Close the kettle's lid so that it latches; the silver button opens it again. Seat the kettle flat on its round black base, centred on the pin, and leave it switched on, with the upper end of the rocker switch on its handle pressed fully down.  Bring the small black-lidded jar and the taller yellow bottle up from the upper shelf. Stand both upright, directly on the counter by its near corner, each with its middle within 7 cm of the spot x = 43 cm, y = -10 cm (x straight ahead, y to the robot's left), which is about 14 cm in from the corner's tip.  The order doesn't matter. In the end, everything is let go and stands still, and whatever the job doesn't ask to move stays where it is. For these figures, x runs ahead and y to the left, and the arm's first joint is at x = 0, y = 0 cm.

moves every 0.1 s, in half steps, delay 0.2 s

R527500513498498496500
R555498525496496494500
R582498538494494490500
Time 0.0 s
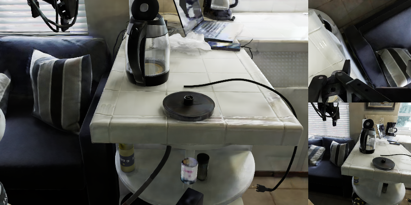C529 R435549434485595527413474543088e391497309

R600494547492492490500
R608494551491492488500
R584494542492492490500
R584494544492492490500
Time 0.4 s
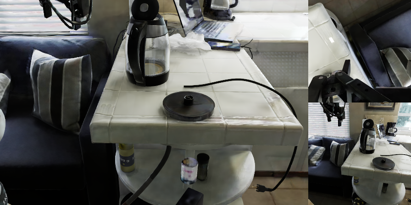C529 R444549437488596525412478542088e394493315

R588492544492492490500
R598488546493492488500
R582490538494492490500
R586492540494492490500
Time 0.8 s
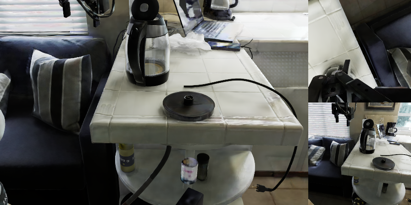C529 R455550442491597520410483540088e399488325

R590492544495492488500
R600492547495492486500
R580492540494492490500
R582496542494492490500
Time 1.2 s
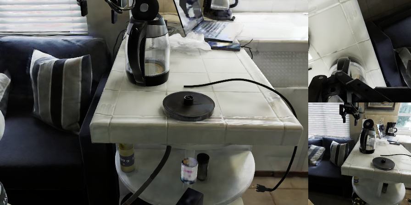C529 R465549447495598518408489538088e403484334

R580498544494492490500
R578498544494492490500
R572498539494492490500
R561496533494494492500
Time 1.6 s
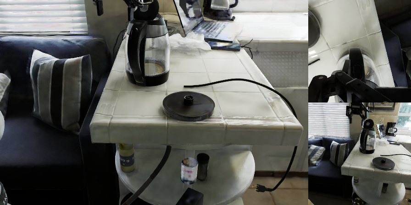C529 R475550452498599515407493536088e408483342

R549500530496494492500
R539502528498494492500
R531504525498496494500
R527504521498496494500
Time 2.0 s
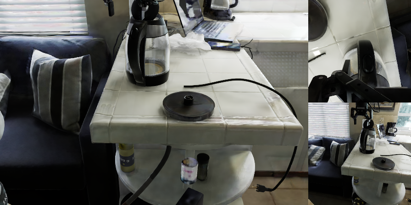C529 R482551457501599513406496534088e412482349

R525502521498496494500
R523502521498496494500
R521502521500496494500
R519502521500496494500
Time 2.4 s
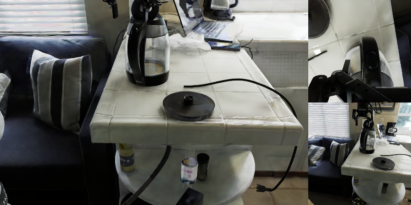C529 R484553459502599511406498534088e413482353

R515498517500496494500
R513496513500496494500
R512492511500496496500
R510492508500496496500
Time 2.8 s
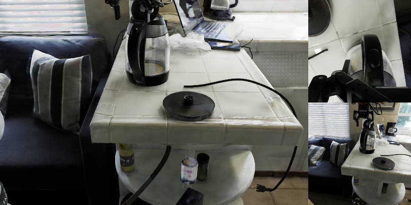C529 R485554461503599511406499533088e414482354

R510492506500496496500
R510492506
R508494506
R506496504
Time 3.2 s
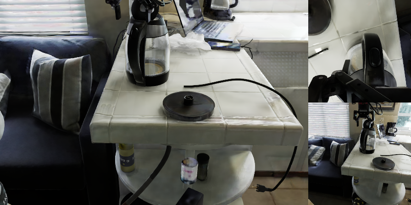C529 R486554461503599511406499533088e414482355

R504498502
hold
hold
hold
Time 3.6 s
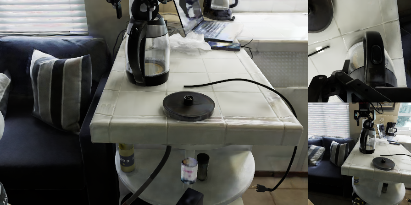C529 R486553462504599511405500532088e414482356

hold
R505514516
R510528535
R514544553500500500494
R517554565500502500494
R513554559500502502488
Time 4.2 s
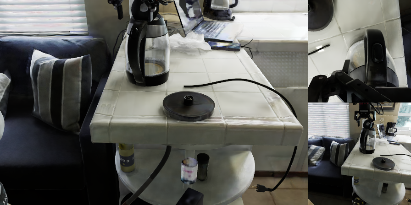C529 R487555464505599512405501531087e415482357

R510550550500502502493
R504538536502504504490
R499526526
R495518520502504504493
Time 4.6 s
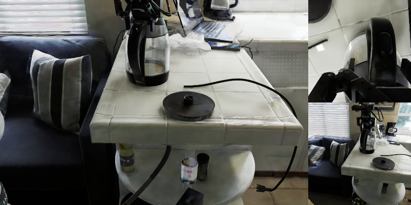C529 R490563471506599510405503530074e419484365

R493516518502504504500
R493516518504504504493
R493518518504504504500
R493516516504504504495
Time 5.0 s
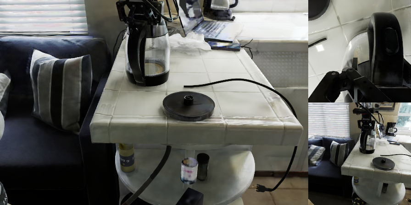C529 R491567473506599510405503530066e420484368

R495514512502504504500
R496512510502504504500
R496510510502504504500
R496508510502504504500
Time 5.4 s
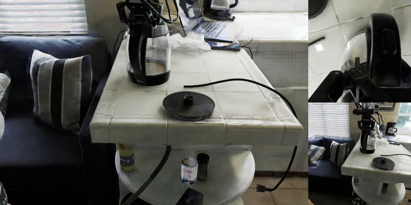C529 R491567474506599510405502530060e420484368

R496508508504504504500
R496506508
R498504506
R498502504
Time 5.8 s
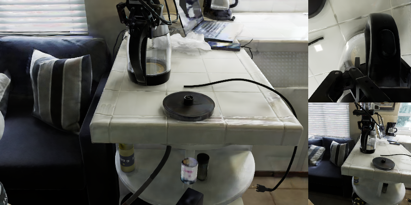C529 R491568475505599511405501531060e421485369

R498502502
R498502502500502500460
R498502500500502500460
R498502500500500500460
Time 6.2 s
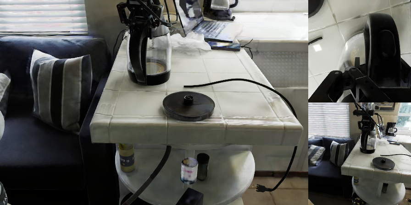C529 R491568475504599512405500532059e421485369

R498502498498500500460
R498500496498500500461
R498500496498500500461
R498500496498500500461
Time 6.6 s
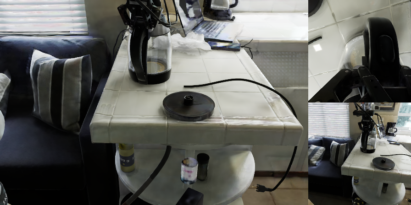C529 R491569476504599512405500532039e421485369

R498500496
R498500496
R498500496
R498500496
R498472496
R498442496
R500398492
R506358490500496498490
R525354471504492496490
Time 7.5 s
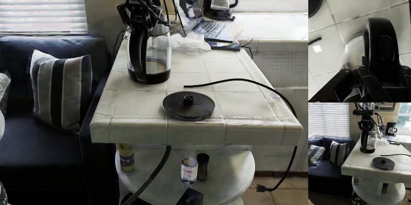C529 R490568475503599510405500532039e421485369

R544360456508486494490
R555376440508482494490
R560404423508478494490
R560424415508476494490
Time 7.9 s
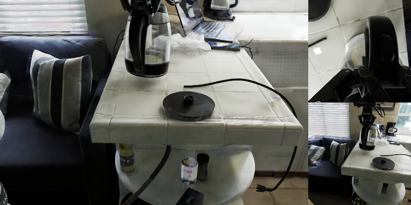C529 R492556472502600508405499530038e421484368

R560438411508474494490
R541444434508478496490
R537448432510478496490
R535448430510476496490
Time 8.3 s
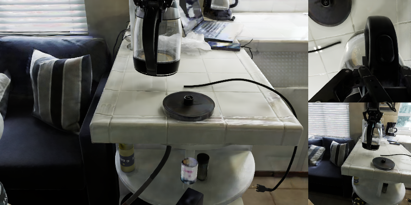C529 R501552461501600507402500522038e421484365

R540448422512474497490
R529446437512480497490
R531446431512478497490
R533446429512476497490
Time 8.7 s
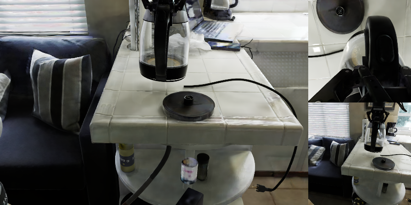C529 R508552451500600507401499513038e421484362

R538446422512474497490
R529448439512480497490
R531448435512480497490
R531448433514476497490
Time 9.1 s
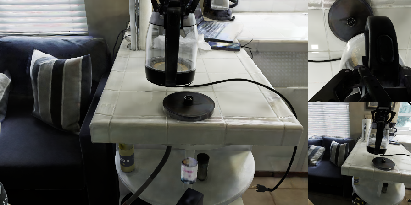C529 R514552441499600506400499504038e422483360

R537448424514474497490
R527446441514480497490
R529446437514480497490
R527446439514478497490
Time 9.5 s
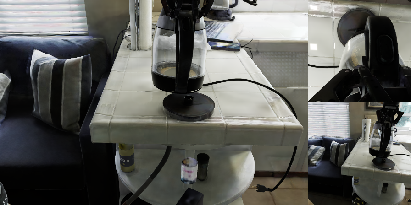C529 R520552431499600506400499496038e422483358

R529446441514476499490
R522446451514480499490
R520454461514484497490
R517458473512486497490
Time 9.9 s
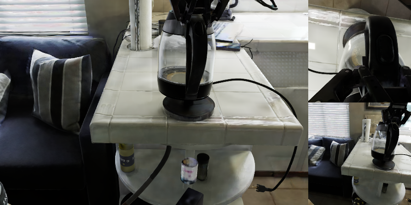C529 R525552422497600507401498488038e423483357

R515464481512486497490
R511466486512488497490
R508470494512490497490
R504472498512492497490
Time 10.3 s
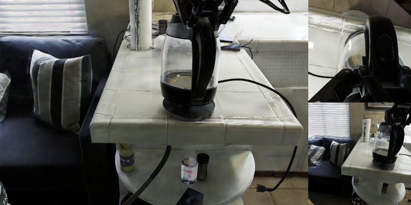C529 R528553417497600507401498483038e424483356

R504474502514494495490
R504476504514496495490
R508476504514496493490
R508474504514496493490
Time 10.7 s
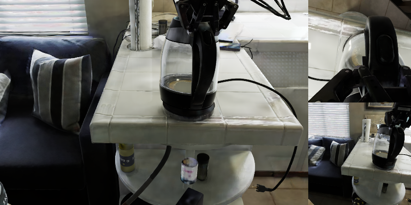C529 R528555416495600506402496482038e424483356

R508474504514496493490
R506472504514496495490
R506472502514496495490
R506472502514496495490
